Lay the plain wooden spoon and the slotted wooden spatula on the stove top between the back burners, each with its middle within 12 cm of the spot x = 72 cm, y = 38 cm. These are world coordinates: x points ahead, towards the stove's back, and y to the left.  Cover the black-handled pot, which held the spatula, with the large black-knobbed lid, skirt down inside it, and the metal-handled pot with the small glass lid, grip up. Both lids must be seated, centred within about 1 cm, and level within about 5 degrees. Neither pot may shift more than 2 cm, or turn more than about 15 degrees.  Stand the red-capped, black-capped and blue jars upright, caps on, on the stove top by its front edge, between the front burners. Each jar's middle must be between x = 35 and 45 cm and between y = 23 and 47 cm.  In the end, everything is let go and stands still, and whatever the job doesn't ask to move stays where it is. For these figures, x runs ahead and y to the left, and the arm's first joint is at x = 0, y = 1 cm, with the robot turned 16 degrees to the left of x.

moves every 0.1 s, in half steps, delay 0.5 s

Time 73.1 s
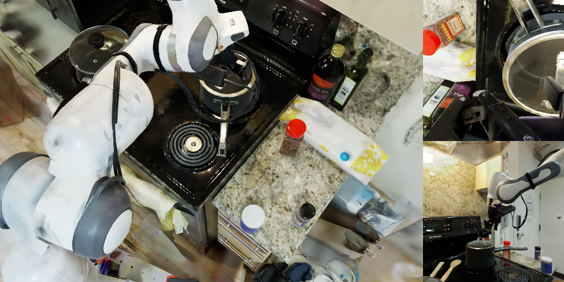C563 R512706399534594507420525554065e440627286

R535546456503488515500
R542546462501486517500
R553552461500484518500
R547544472501488514500
R559536482501488514500
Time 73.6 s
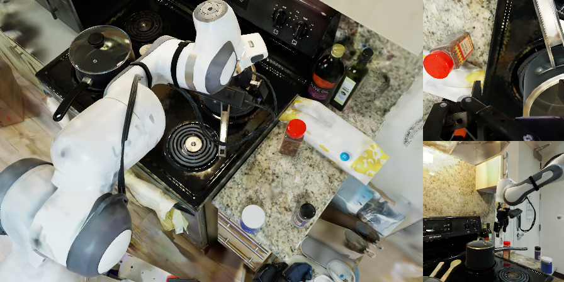C563 R519712386526597504415521548087e441626282

R570526494501488514500
R586518497500486516500
R572514501498490514500
R577508505496490515500
R575502511496488515500
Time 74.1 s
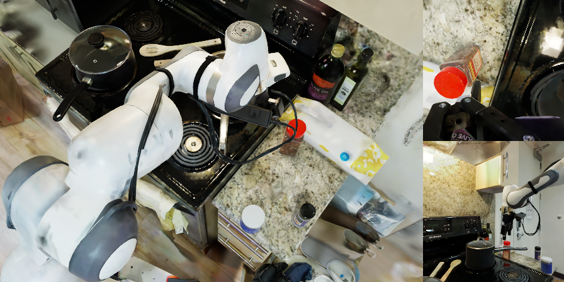C563 R528720376517599503410514540088e445627283

R574498515496488515500
R571498515496490515500
R557502516497492513500
R545510517498492512500
R537518518499494510500
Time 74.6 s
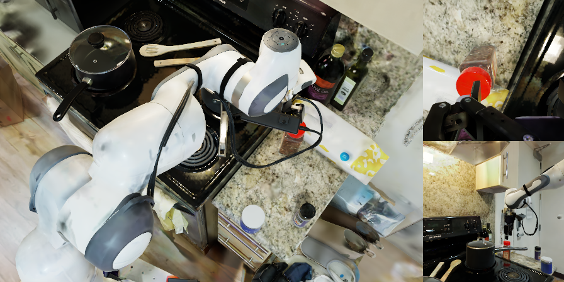C563 R541721373510599503406509534088e451631288

R530520517499494510500
R526520516501494508500
R521518515501494508500
R520516514502496510500
R518516513502496510500
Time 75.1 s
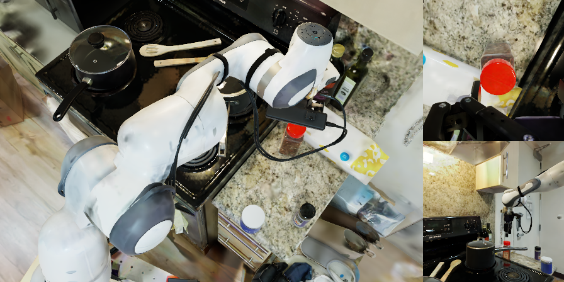C563 R551720373506600500405505530088e457636294

R518514513504496508500
R514512512502496507500
R508508512502498507500
R504506514503498505500
R501504514503498505500
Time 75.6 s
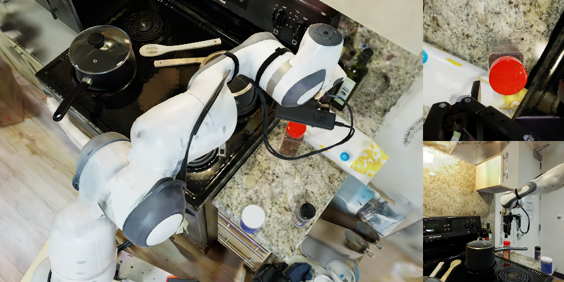C563 R555723374503600499404503528088e461640298

R500504513503498505500
R500506513503498505500
R501506508
R503504505
hold
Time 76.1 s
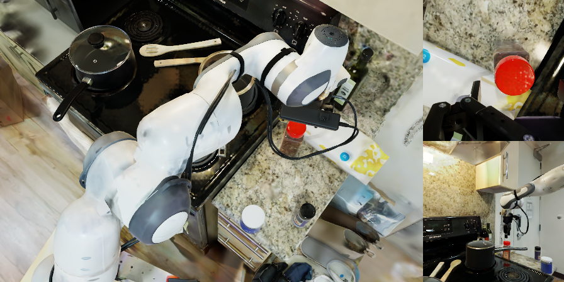C563 R557724374502600498404503527088e463642299

hold
hold
hold
hold
hold
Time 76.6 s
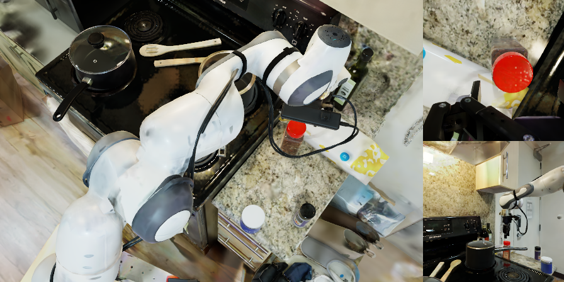C563 R556725375500600500404500527088e464643300

hold
R498528499
R498556499
R498554499
R502564501
R502562504
R502560504
R499546504
R499538504
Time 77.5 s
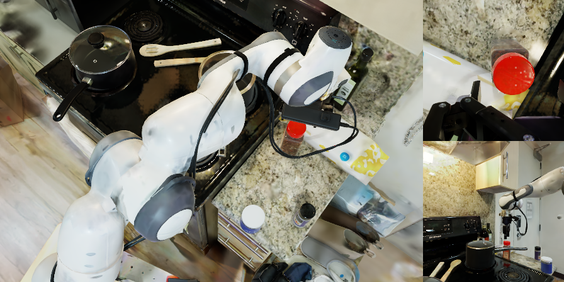C563 R556729375499600499404499527088e465644301

R499532504
R499530504
R499530504
R499528504
R499526504
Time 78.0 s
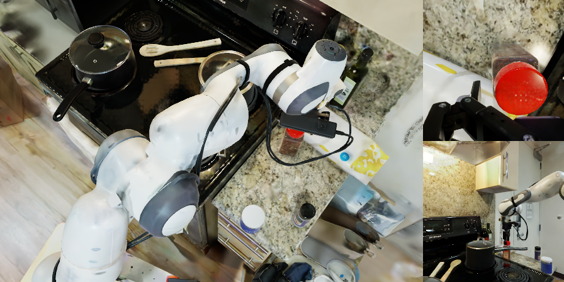C563 R557737375498600498404499527088e466646302

R499524504
R499522504
R499518504
R499516504
R497512503505500497460
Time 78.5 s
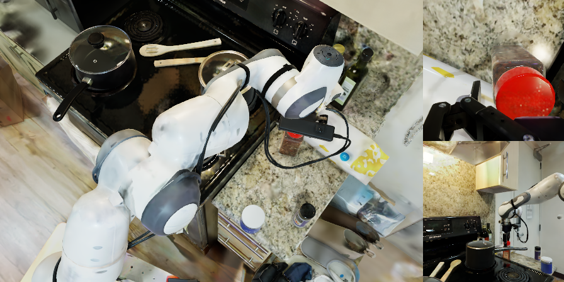C563 R557742375498600498404499527088e466647303

R497510503505500497460
R499508502504500495460
R499506502504500495460
R497504500503498497460
R496504499501498498460
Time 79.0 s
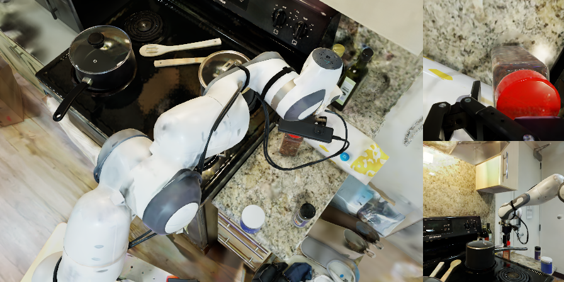C563 R557744375498600498404499527086e467648304

R494506498501500498460
R494506498500500500460
R494506498
R493506496
R493506496
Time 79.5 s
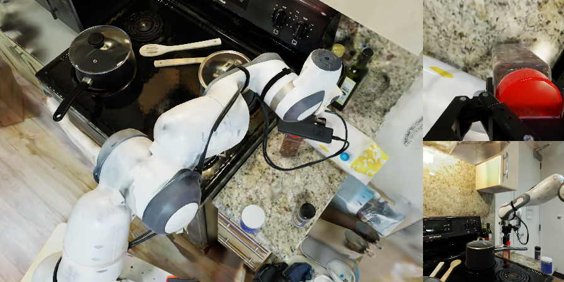C563 R557744376500600499404500527060e467648303

R493506496
R493506496
R494506498
R494506498
R494506498
R494506498
R494506498
R494506498
R494508498
R491486498
R491464498
R482432500
R476402501499500502460
R448376506497502500460
R424362512497502500460
R406390515494504500490
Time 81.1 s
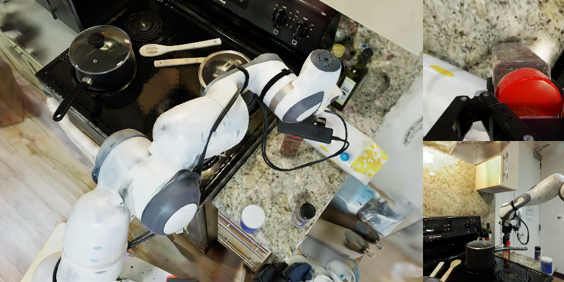C563 R557743376500600501404500527058e465646302

R396428515493504499490
R396462509493506499490
R422480497492506501490
R427486496493506499490
R429484498495506496490
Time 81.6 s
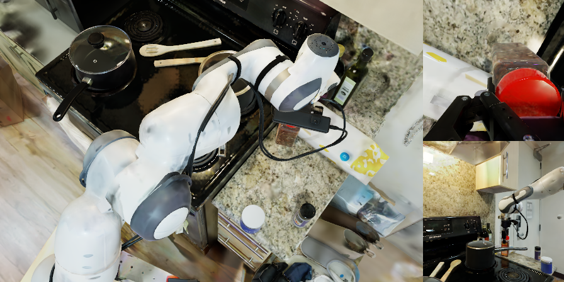C563 R549728380500600503403499525058e461641299

R422482502495506496490
R428442502497506495490
R439404498497506495490
R463360488498506493490
R477332475497506495490
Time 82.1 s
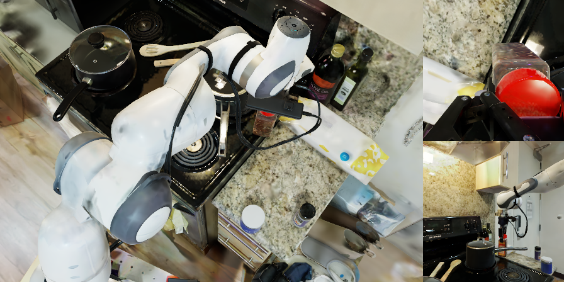C563 R532726384497600501403497526058e454636296

R480318470495506496490
R489362475494506498490
R484366481493506496490
R458378488493506496490
R430374496491508495490
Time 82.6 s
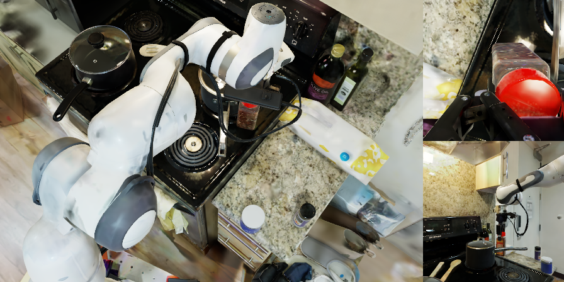C563 R521716387498600502404498526058e449632292

R413392500491508495490
R406416500493508496490
R410438498493508496490
R440458491493506496490
R441474489491506495490
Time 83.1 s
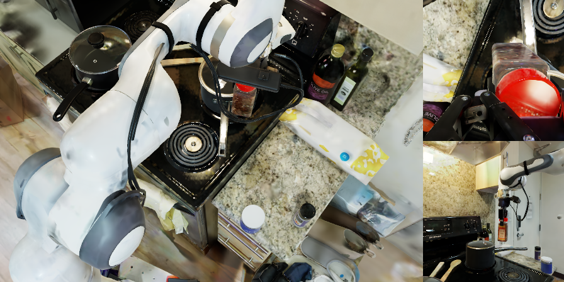C563 R514691385498600503404497527058e445628285

R434484489493508496490
R420488490494508495490
R435486487494508495490
R434488489495508493490
R434492491497508495490
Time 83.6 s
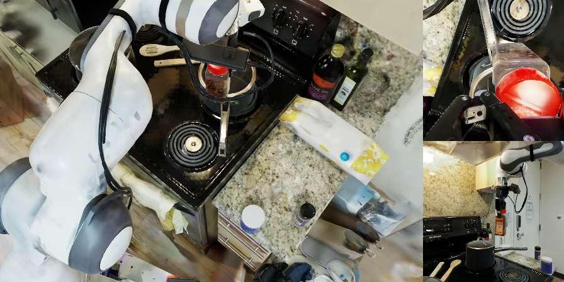C563 R498682388498600503404497527058e441626282

R426496495498508493490
R443494496498506493490
R442498498499506492490
R439502501501508493490
R432508503501508493490
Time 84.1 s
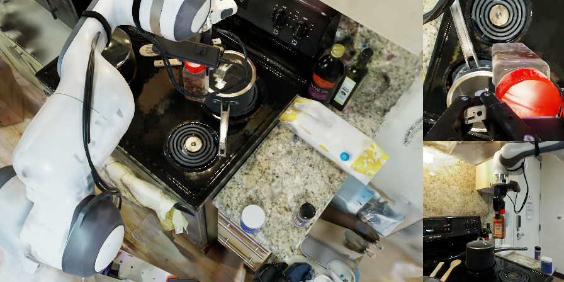C563 R483683390497600501404497528058e437625280

R448502500501508493490
R446504502501506493490
R443506502501506493490
R435512506501508493490
R449506504501508493490
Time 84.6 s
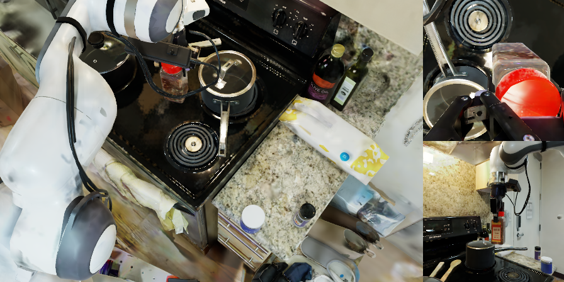C563 R468686391497600500404497528058e434624277

R446510505501508493490
R445512506501508493490
R438518508501506493490
R454510505501506493490
R452514507501506493490
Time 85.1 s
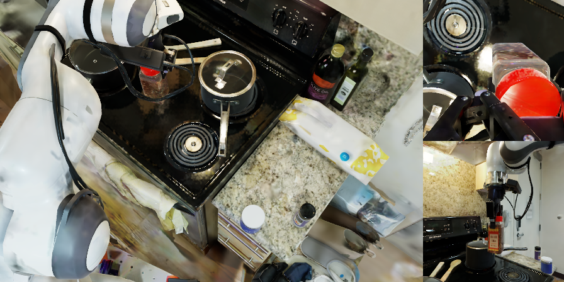C563 R452691394497600500404497529058e432623276

R451518508501508493490
R443526512501508493490
R456520512501506493490
R456526515501506493490
R455532520502506494490
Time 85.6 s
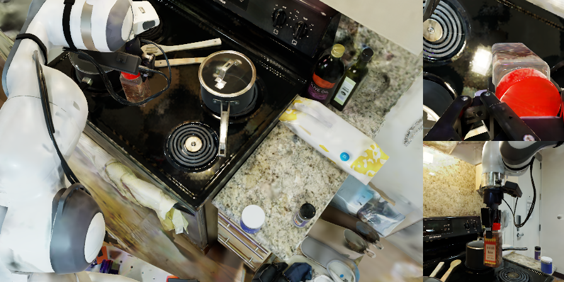C563 R439697395497600499404498529058e430623276

R449540523502508494490
R462532520501508493490
R462538520500506494490
R464544522500506494490
R461550522502506494490
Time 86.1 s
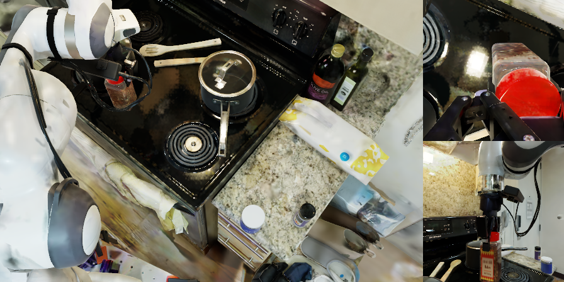C563 R428704396497600499405498530058e428623277

R470540520502506494490
R479538519501506493490
R489532517501506493490
R494528516500506494490
R497524516501506496490
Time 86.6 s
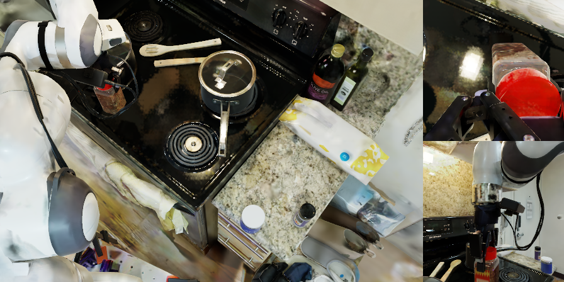C563 R418714398497600499405498530058e427624280

R500516516502506494490
R503510515502506494490
R504506514502506494490
R506506515502504494490
R507506514501504496490
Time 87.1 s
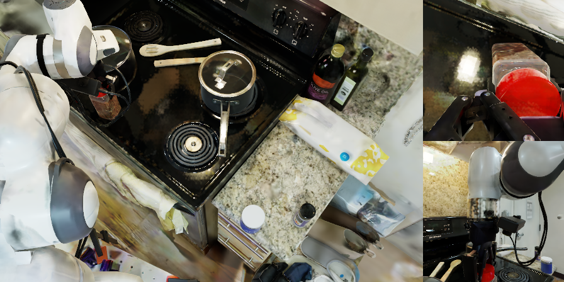C563 R412724399498600499405498531058e426625284

R507508514500504494490
R507506514500504494490
R506502515501504496490
R507498514501504496490
R507494514501504496490
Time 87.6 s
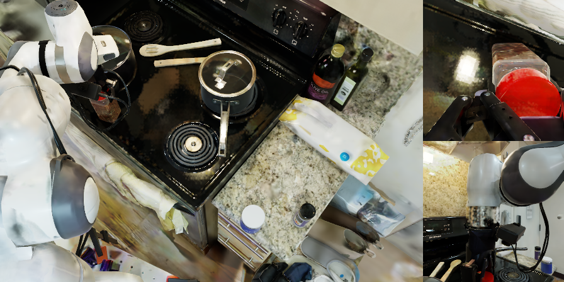C563 R411728399498600500405498531058e426626285

R508492512501504496490
R508492512501504496490
R508492512501504496490
R507492511501504496490
R505492512
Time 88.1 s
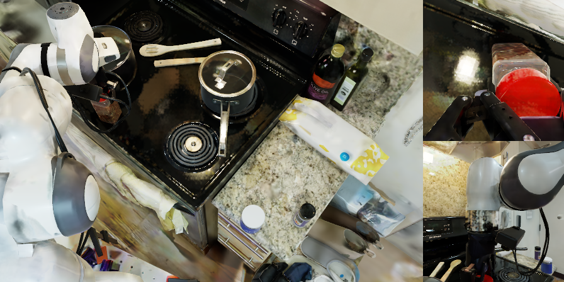C563 R411730399498600500405498531058e426626286

R504492511
R502494510
R500498506
hold
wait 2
R501498496
